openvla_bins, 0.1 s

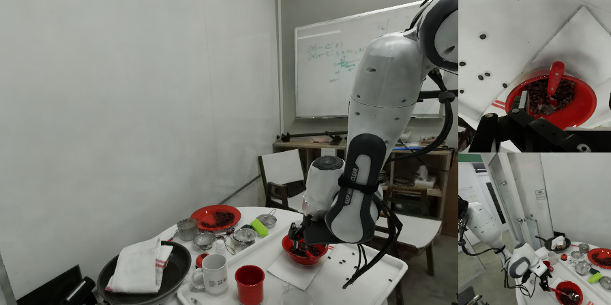R 263 303 807, 5 82 57, -100 4 3, 84. Camera 628, -7 -97 -24

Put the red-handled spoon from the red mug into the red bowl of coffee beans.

127 119 124 128 128 128 255
